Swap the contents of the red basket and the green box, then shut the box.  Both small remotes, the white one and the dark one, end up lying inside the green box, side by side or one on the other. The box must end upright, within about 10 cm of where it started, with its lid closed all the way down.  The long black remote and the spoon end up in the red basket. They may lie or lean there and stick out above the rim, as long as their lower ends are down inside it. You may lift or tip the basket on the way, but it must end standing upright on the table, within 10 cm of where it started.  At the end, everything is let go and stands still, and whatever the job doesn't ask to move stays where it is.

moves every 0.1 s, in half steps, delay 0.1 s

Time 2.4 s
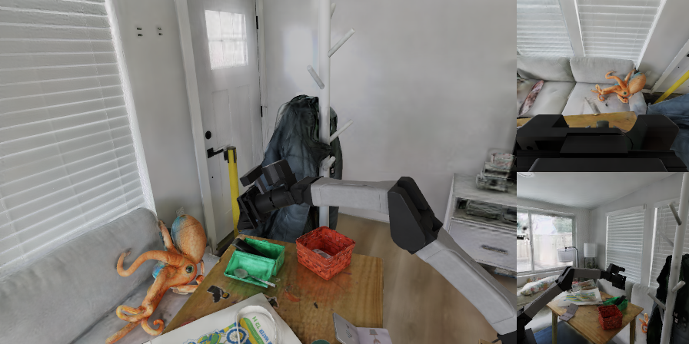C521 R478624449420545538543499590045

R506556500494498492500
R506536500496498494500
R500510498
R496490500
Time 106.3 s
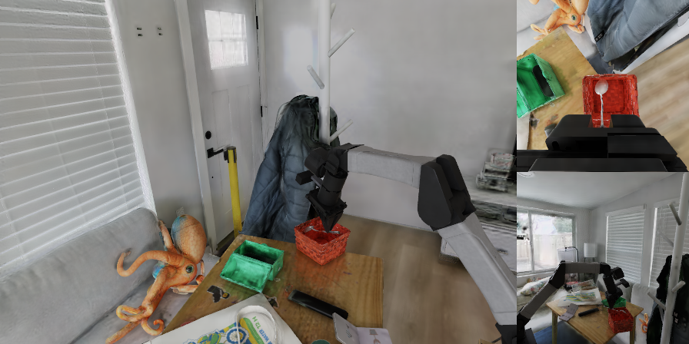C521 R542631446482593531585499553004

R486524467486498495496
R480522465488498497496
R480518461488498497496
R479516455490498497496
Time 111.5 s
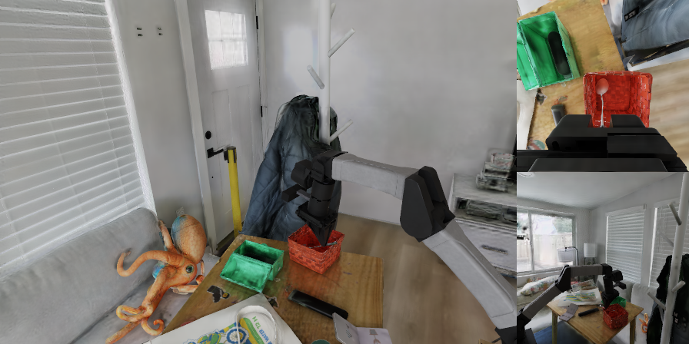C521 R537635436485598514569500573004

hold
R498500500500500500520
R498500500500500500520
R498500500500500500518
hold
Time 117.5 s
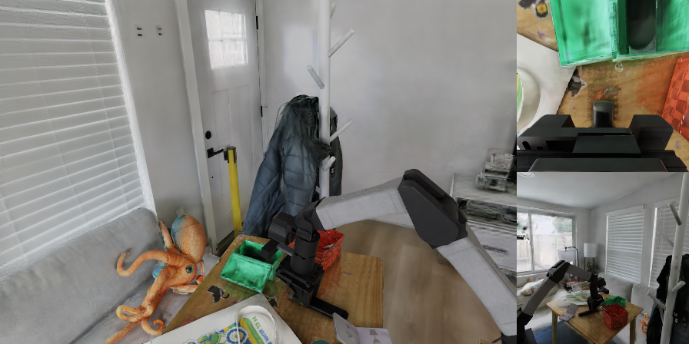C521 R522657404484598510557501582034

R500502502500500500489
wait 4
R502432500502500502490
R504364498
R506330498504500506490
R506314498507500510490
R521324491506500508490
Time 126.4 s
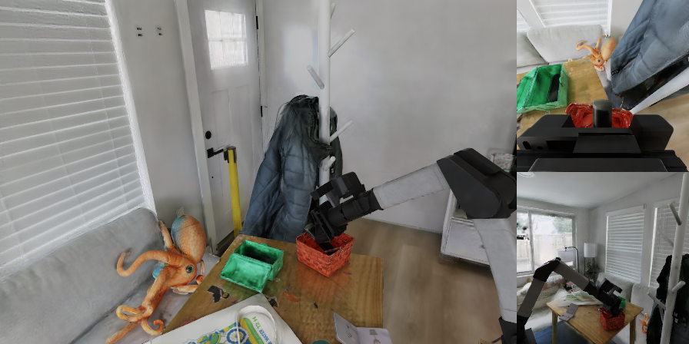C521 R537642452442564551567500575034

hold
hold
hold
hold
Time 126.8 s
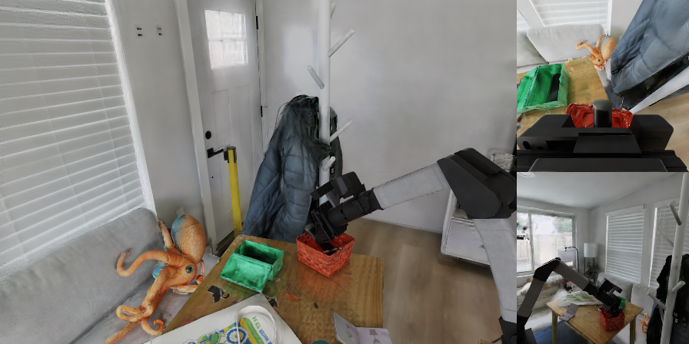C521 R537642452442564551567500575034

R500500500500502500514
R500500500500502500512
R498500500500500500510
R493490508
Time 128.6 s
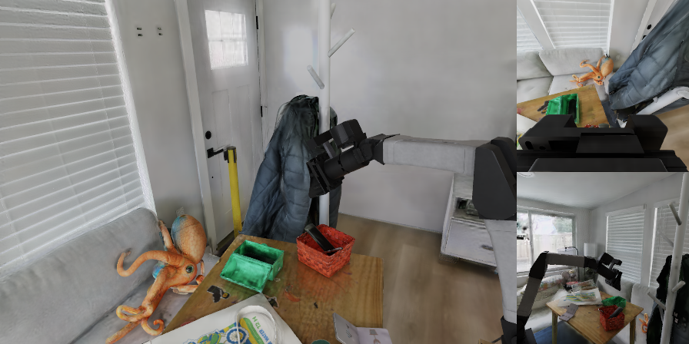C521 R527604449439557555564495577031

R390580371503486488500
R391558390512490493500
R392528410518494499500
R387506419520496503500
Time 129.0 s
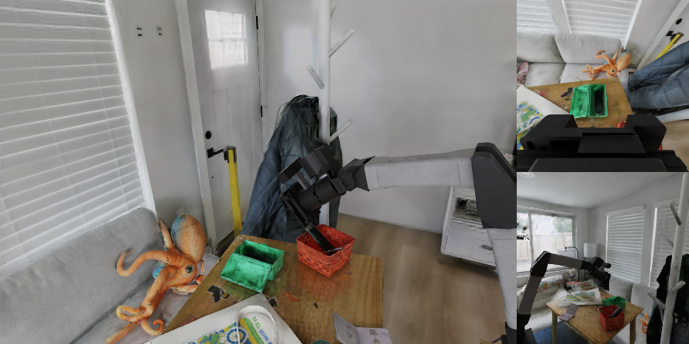C521 R508613425436560548552489584030

R383514419518496501500
R384542445520496495500
R388564473523498491500
R403594526531502486500
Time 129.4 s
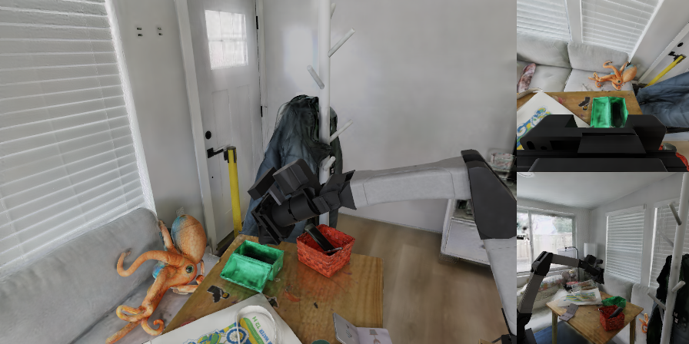C521 R491613412431553549547481586030

R414610561539504484500
R434606574537504484500
R448592567533502486500
R467576544524500493500
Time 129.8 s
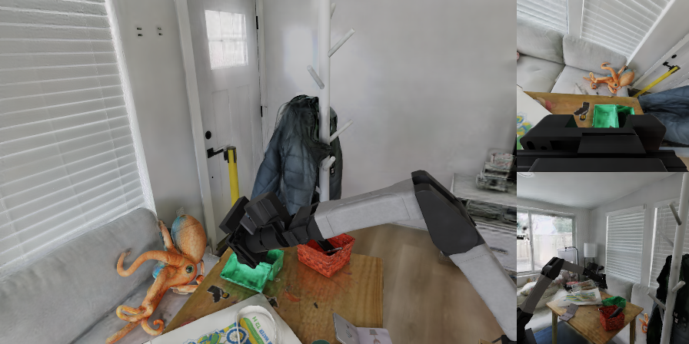C521 R478631417435551557544464582030

R476562530516500499500
R485544521510500501500
R493542514506502498500
R503552510502502492500
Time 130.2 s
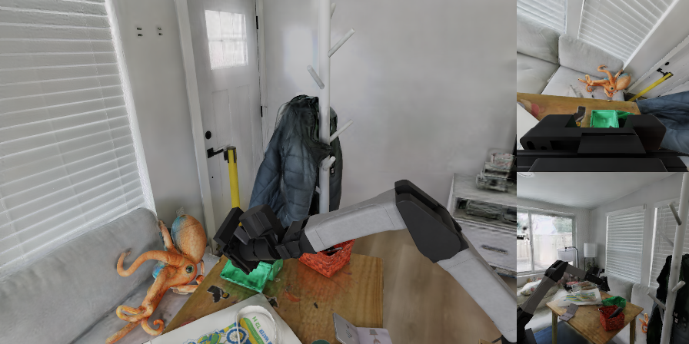C521 R474632421433543560546460579030

R506560506499502488500
R508562504499500486500
R508564504499500486500
R508560504497500488500
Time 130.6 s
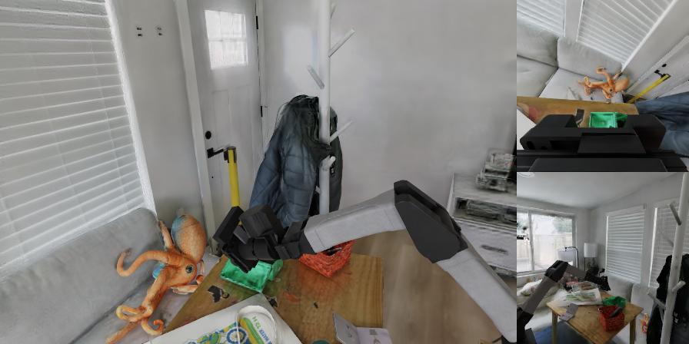C521 R474634421434543561546459579030

R508544502497500490500
R508520502
R504500502
R502492502
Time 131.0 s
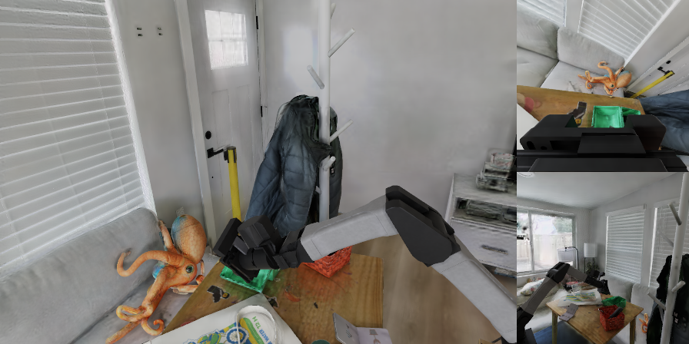C521 R475640421436547560543458579030

R502492502
R502492502
R502492500
R500492500
R500494498
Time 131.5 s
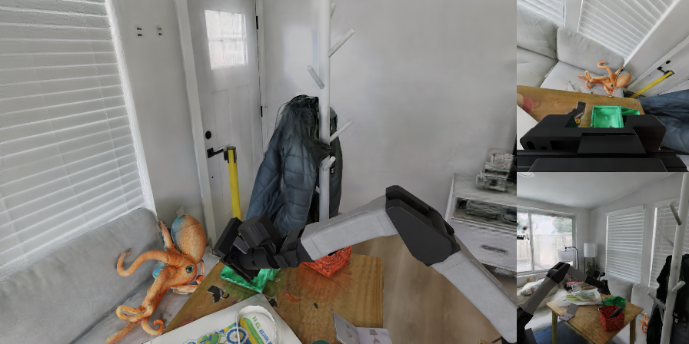C521 R475640421436547560544458579030

R500494498
R500494498
R500494498
R500494498
R500494498
R500494498
R500494498
R500494498
R500494498
R486508505
R475520512
R461536516
R453554521
R465574516
R479584509498502494500
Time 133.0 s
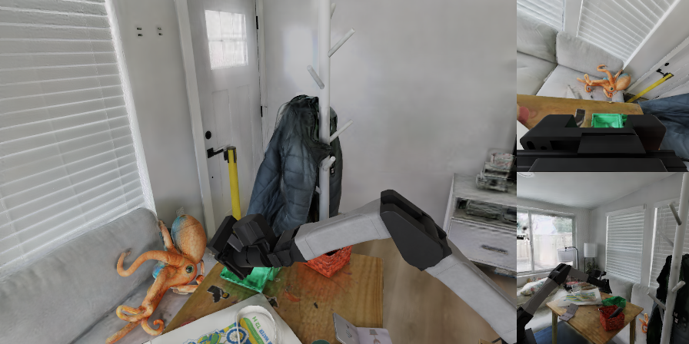C521 R470640423435545561545458579030

R484578507
R483566509
R481544509
R481526509502502506500
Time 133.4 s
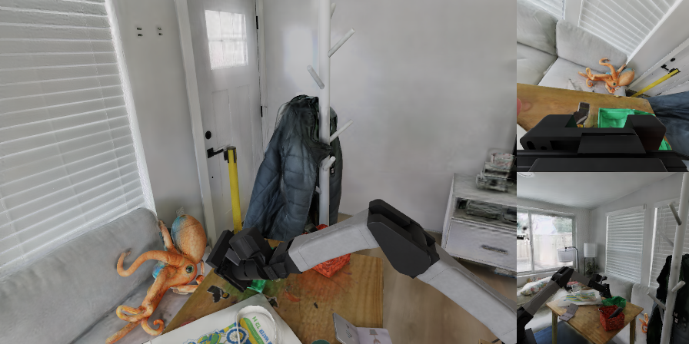C521 R470652423437550560542457580030

R481512509502502508500
R479504509503502510500
R479506509503502510500
R481506509502502508500
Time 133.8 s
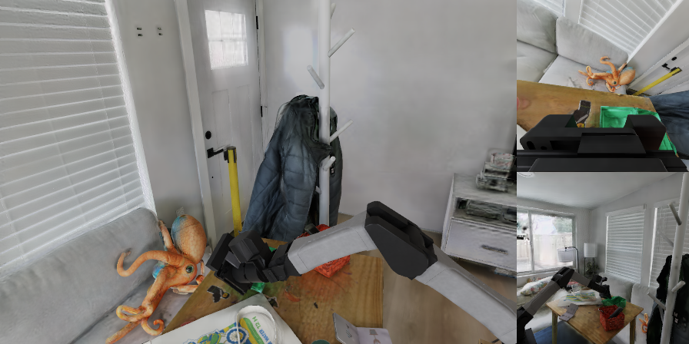C521 R470652424437550560543457580030

R484508507502500506500
R492510504
R498510502
R498504500
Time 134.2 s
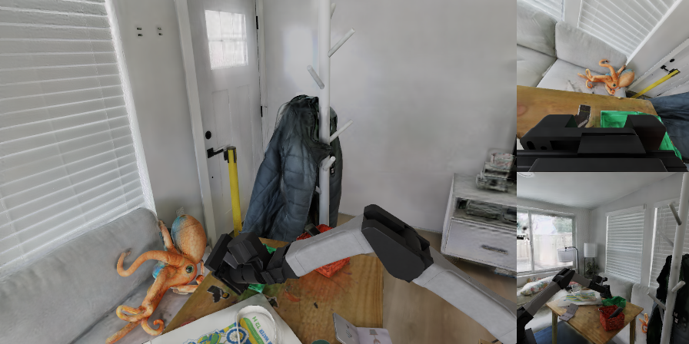C521 R468653424436547561544457579030

hold
hold
hold
hold
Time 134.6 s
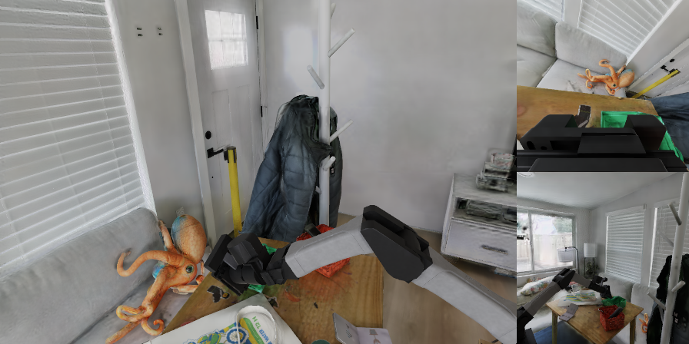C521 R467653425436547561544457579030

hold
R502500500500500500470
R502500500500500500470
R502500500500500500484
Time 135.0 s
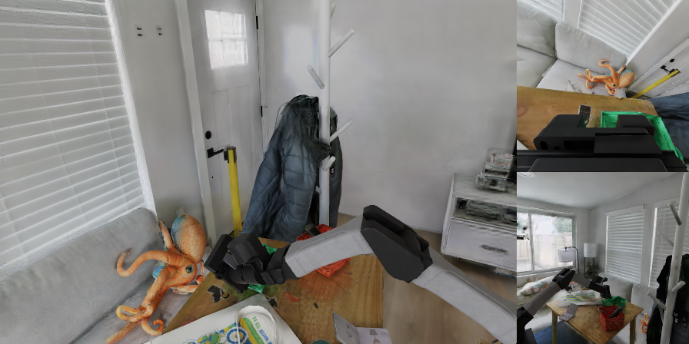C521 R467653425436546561544457579005

R502502498500500500495
R502502498500500500495
R502504498498500500495
hold
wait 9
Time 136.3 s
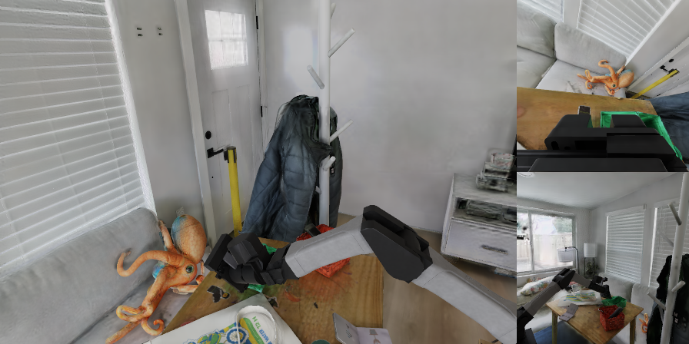C521 R467653425436546561545458579005

hold
hold
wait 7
R496456494487498513495
R489412491474498526495
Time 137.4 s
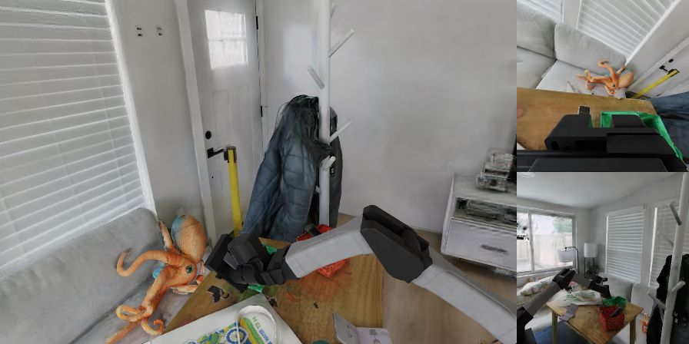C521 R467653425436546561546458579005

R487400485458496535495
R487394483452494537495
R487390485450494539495
R485388485450494539495
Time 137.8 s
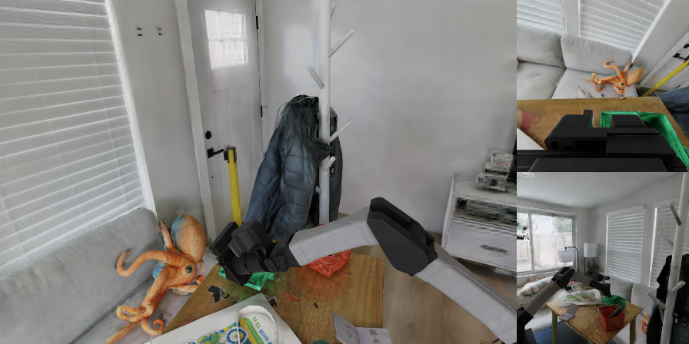C521 R467648423429550550550484585005

R485386485450494539495
R485382487450494539495
R489382487450494541495
R489382487450492541495
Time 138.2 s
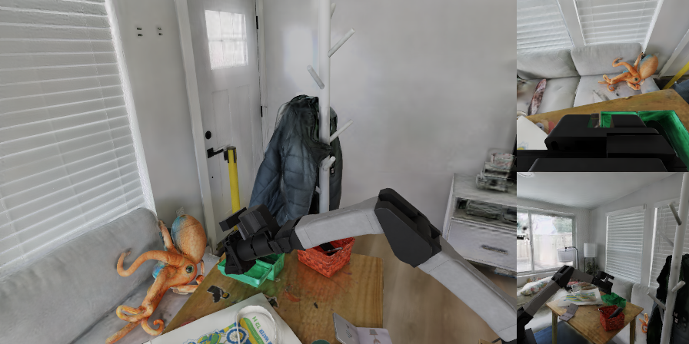C521 R466642422423551539551512585005

R493386488450492541495
R495392488450492539495
R501416486448494535495
R507440486444494533495
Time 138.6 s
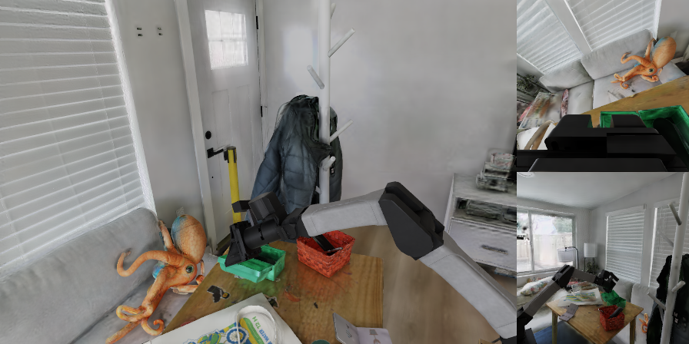C521 R467636423416547526548542577005

R505466488442494532495
R507492490440494528495
R508494494440494528495
R508498496440494528495
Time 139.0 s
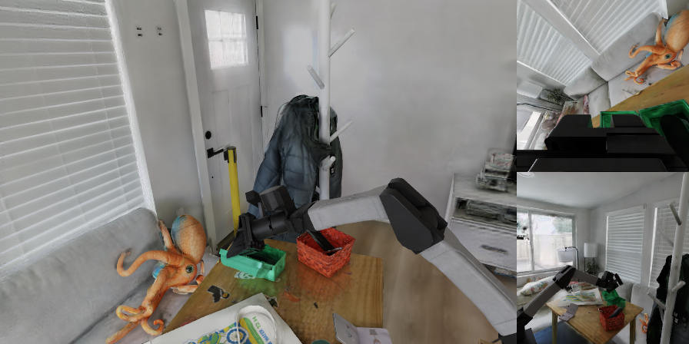C521 R469630425408537515538571559005

R508502500440494528495
R506504504440494530495
R507508510440494530495
R509512511440492530495
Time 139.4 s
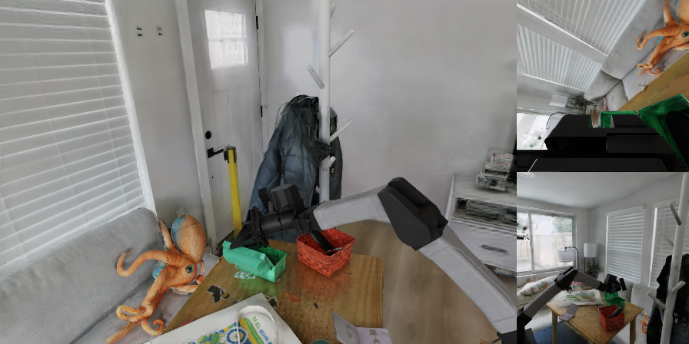C521 R471626428404526508527588539005

R509516511440492530495
R511518513442494530495
R500514508461494522495
R490510503481494517495
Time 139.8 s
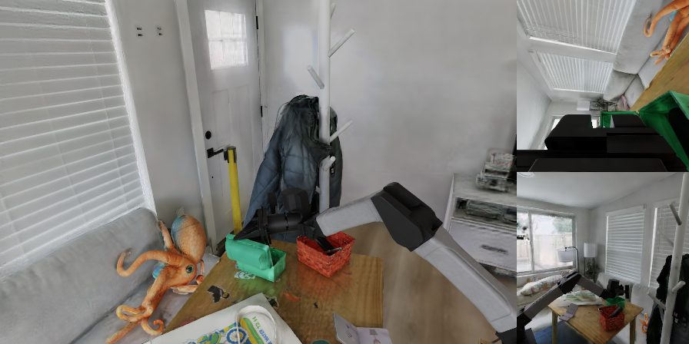C521 R474623434400509503509599510005

R486514497495494508495
R486516499500496506495
R488516497
R488516497
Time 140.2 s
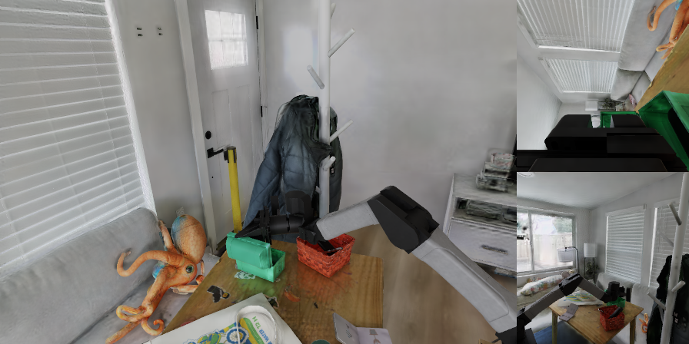C521 R474623434400505502505600506005

R488516497
R488516497
R490516497
R492516496
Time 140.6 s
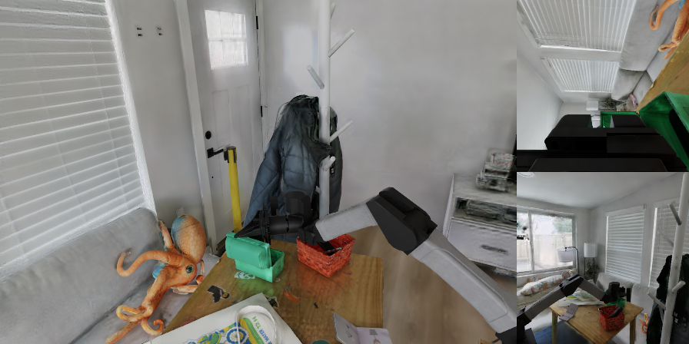C521 R473623435400503501503600506005

R494516496
R496516496
R496516496
R496514496
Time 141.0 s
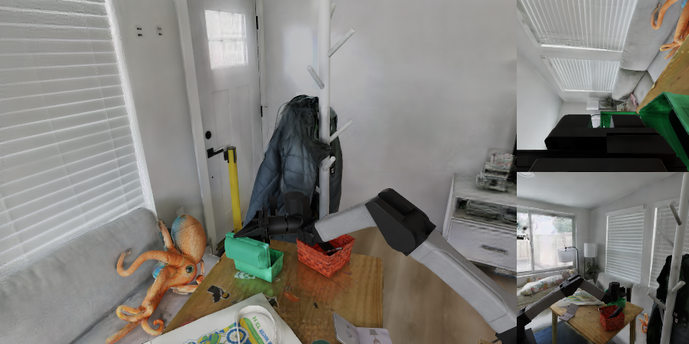C521 R473623434400503501503600507005

R498514500
R500514502
R502512504
R502512504
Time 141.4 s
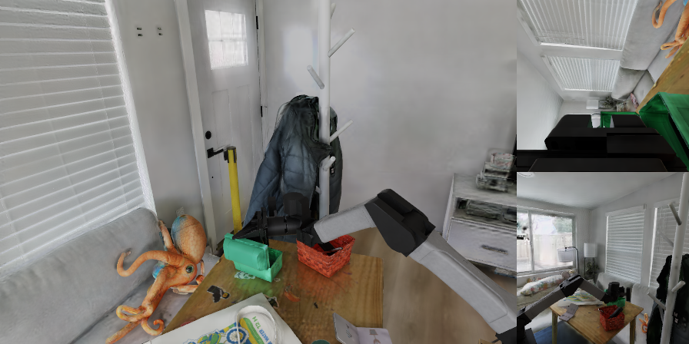C521 R472623433400503500503600507005

R502512504
R504516506502502496514
R507518510504502494505
R511520519507502492511
R518510529511502489500
R527522540511504483512
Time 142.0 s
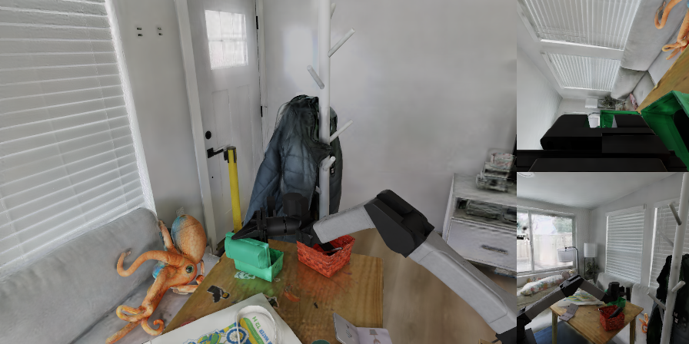C521 R472625433400504499504599512019

R529512548513504485500
R538512560513506483508
R544510569515506483506
R547514573515508483510
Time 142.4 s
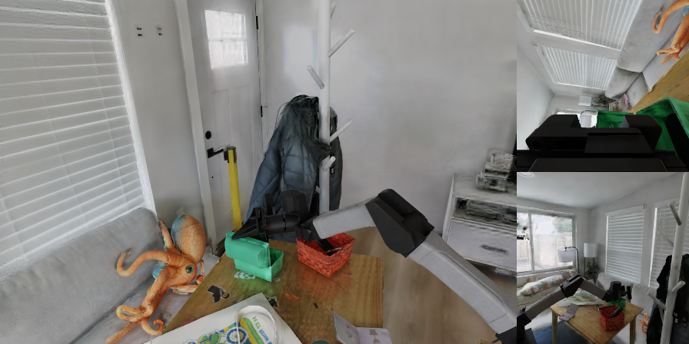C521 R473625435400509498508598520027

R546512571517508483505
R544514563517506483511
R537510554519504483506
R535502548525504476513
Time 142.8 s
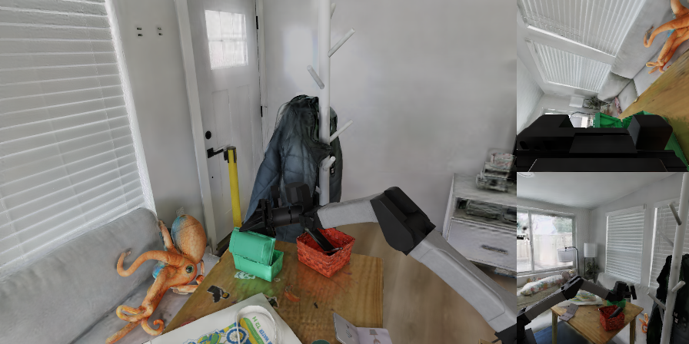C521 R478627446401516502515594532043

R535490546532504474507
R535472544546506467515
R535454546558506464509
R546394539576508465516
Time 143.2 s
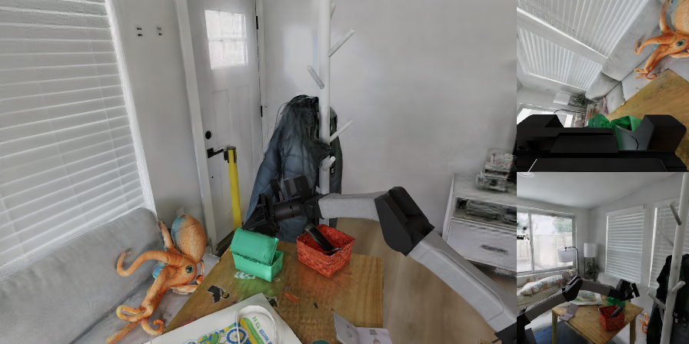C521 R481628450404529505528583549061

R558340531590510466509
R571334508592512462510
R577308487594510460500
R579294453586506465500
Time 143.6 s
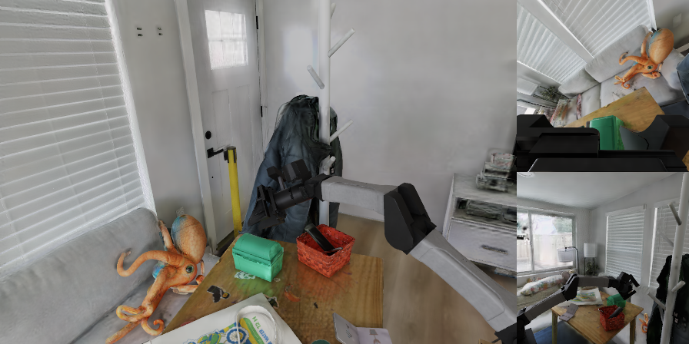C521 R488625454412545517543556571072

R582302431576502465500
R589342414552502459500
R593380412531502450500
R606440405521506449500
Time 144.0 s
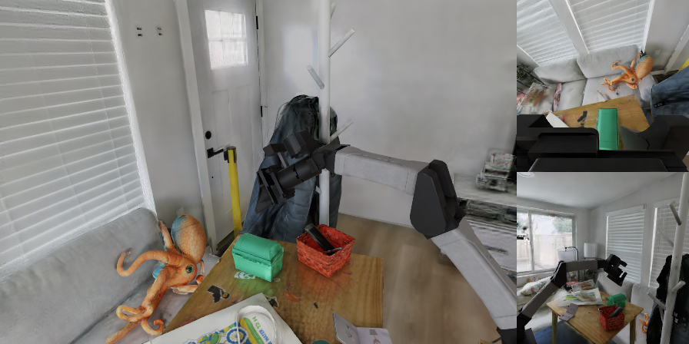C521 R495605441422555528546521586072

R618480395517506449500
R601496420512508463500
R564460464515508485500
R530422504518510507500
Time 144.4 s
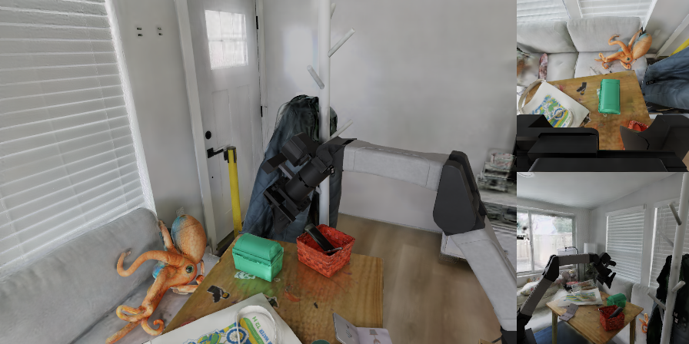C521 R507612423442577526546505589072

R523410515519510515500
R523410513515510517500
R521410511515510517500
R519412509513508517500
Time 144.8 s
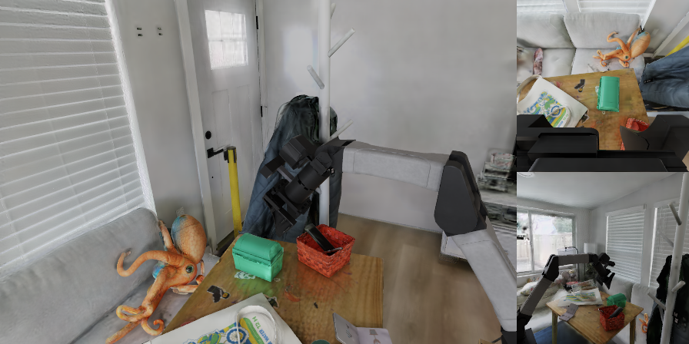C521 R508611424443577529547501588072

R514422507511508517500
R508442504507504514500
R500468500505504510500
R494492500
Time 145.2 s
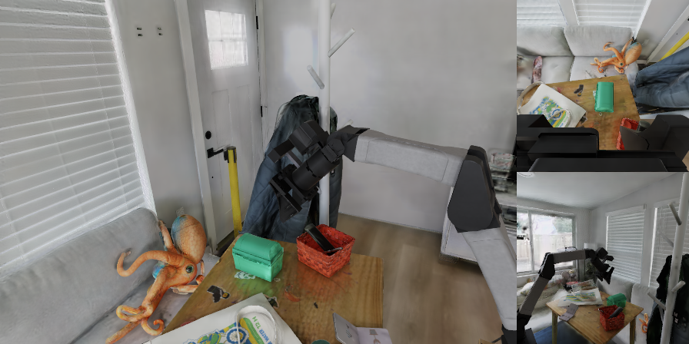C521 R511600425439571535549499587072

R492506500
R494510498
R494506498
R494506498
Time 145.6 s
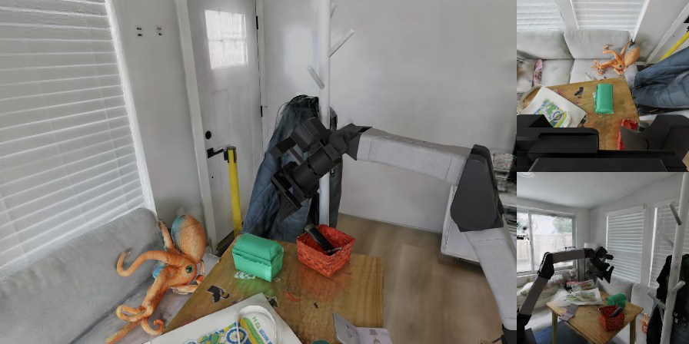C521 R511600426438570536550500586072

R496506498
R496508500
R498506500
R498506500
R498506502
R498506502
R498506502
R498506500
R498506502
R498506502
R500506502
R498506500
R498506500
R498504500
hold
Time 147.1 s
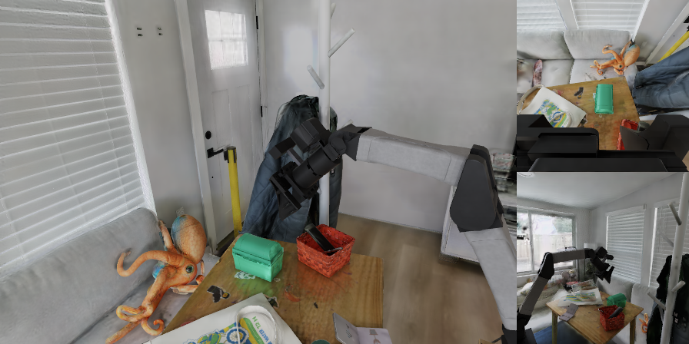C521 R510601426439570536550500586072

hold
hold
hold
hold
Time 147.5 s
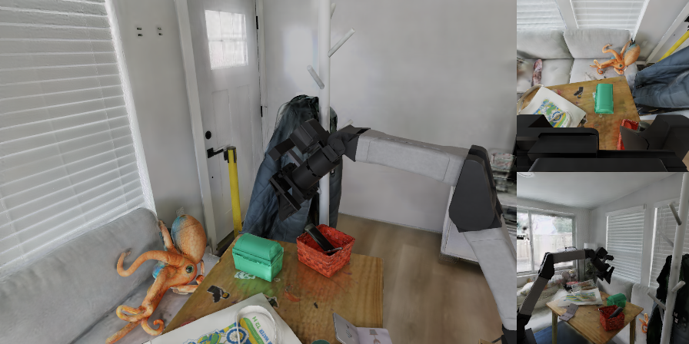C521 R510601426439571536550500586072

hold
hold
hold
hold
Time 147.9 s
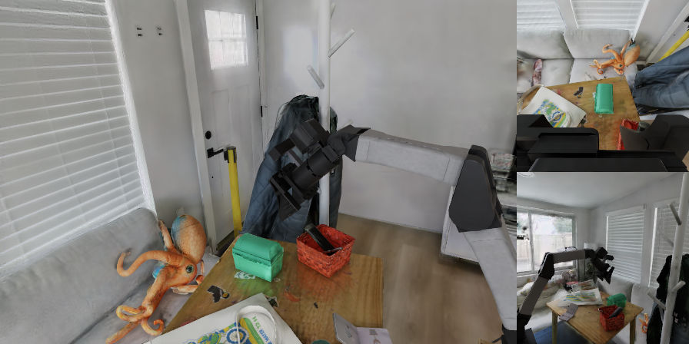C521 R510601426439571536550500586072

done
